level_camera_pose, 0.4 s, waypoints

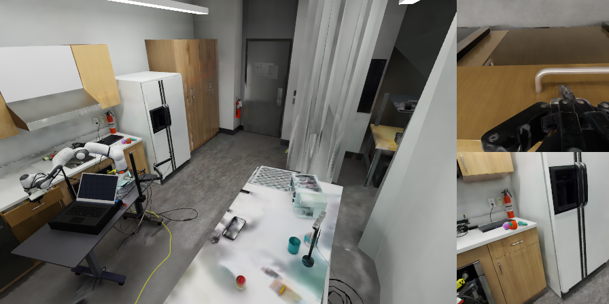R -1852 1425 1606, -16 97 16, -48 7 -87, 0. Camera 1543, 0 48 88, 100 0 0
R037856652484597516452507413000

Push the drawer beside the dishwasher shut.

R025857657471593522453507412000
